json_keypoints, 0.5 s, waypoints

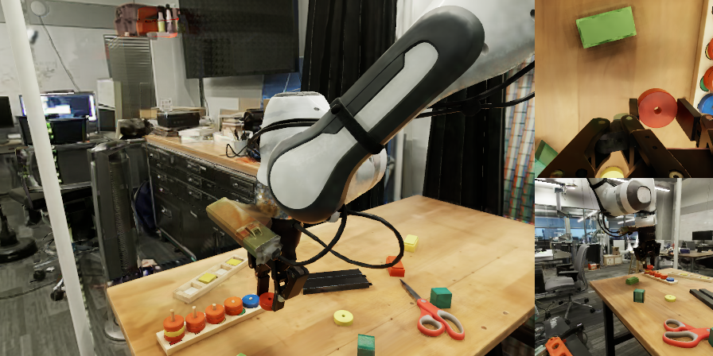R 515 80 97, 15 3 -99, 98 -13 14, 36. Camera 123 459 447, 70 -67 -25, -70 -71 -2
{"arm": {"points": [497.1, 76.2, 215.2, 487.3, 83.4, 92.6, 542.1, 76.0, 100.5]}}

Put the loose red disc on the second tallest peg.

{"arm": {"points": [581.3, 134.3, 208.9, 600.5, 142.8, 90.3, 620.0, 139.7, 94.9]}}
